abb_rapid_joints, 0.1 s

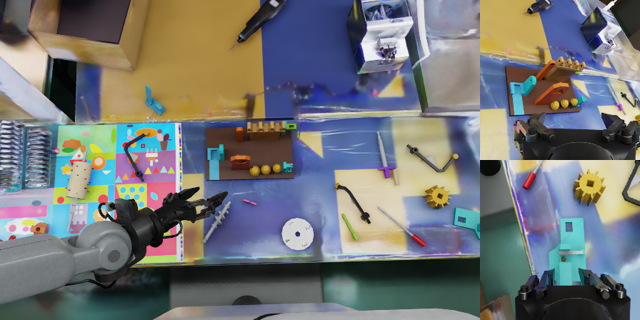R joints 26 -5 -103 64 21 26 -52, 226 -663 69, 8 23 -97, 96 -27 2, 40. L joints 160 17 -75 -129 -103 -12 -11, 320 83 197, 50 -64 -59, -26 -76 60, 89. Camera 136 23 1135, 26 -1 -96, -3 -100 0
T_ROB_R: MoveAbsJ [26.1,-4.8,-103.2,63.5,21.1,26.2,-51.5], vmax, fine, tool0;
T_ROB_R: g_MoveTo 40.0;
T_ROB_L: MoveAbsJ [160.0,16.9,-74.8,-128.5,-103.1,-11.7,-10.9], vmax, fine, tool0;
T_ROB_L: g_MoveTo 89.4;

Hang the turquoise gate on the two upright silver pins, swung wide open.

T_ROB_R: MoveAbsJ [25.1,-3.2,-104.9,62.8,22.1,26.7,-49.7], vmax, fine, tool0;
T_ROB_R: g_MoveTo 40.3;
